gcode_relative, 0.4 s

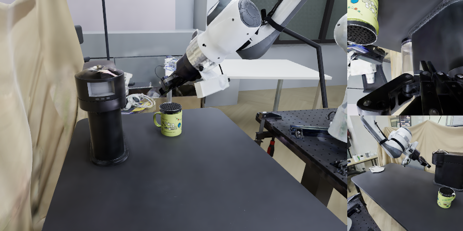R 621 -122 230, 48 -56 -67, 77 63 2, 0. Camera 719 602 460, -16 -90 -39, -98 17 0

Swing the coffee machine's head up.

G91 G1 X29.1 Y35.0 Z10.2 A-4.6 B-3.4 C0.4 S0.0
